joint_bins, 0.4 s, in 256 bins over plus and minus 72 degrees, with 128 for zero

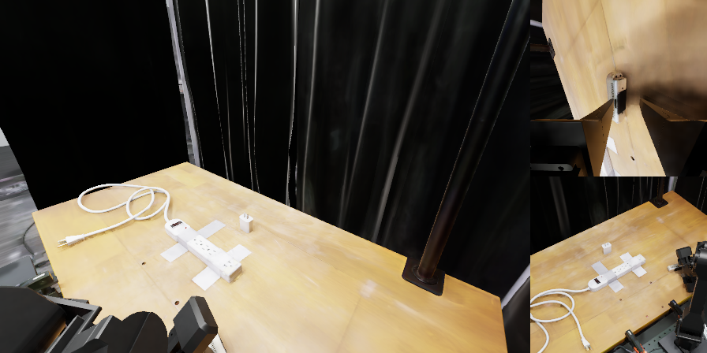R joints -51 102 36 11 -22 62, 276 -240 26, 62 -18 -76, -73 21 -65, 37. Camera 206 -429 438, 70 57 -44, 63 -78 0

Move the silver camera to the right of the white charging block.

126 118 129 115 127 126 151
